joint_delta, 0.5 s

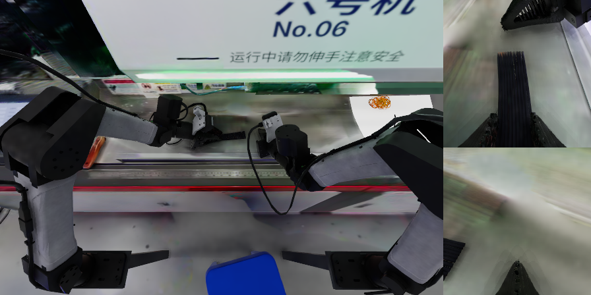R joints 36 118 41 49 13 3, 400 -117 15, 82 32 -47, 39 -92 7, 0. L joints -25 133 69 23 54 37, 387 28 12, 5 -93 -38, -100 -4 -3, 25. Camera 55 12 560, 46 1 -89, 0 -100 -1

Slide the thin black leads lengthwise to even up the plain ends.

R465429444541473483500 L500504502507497493499
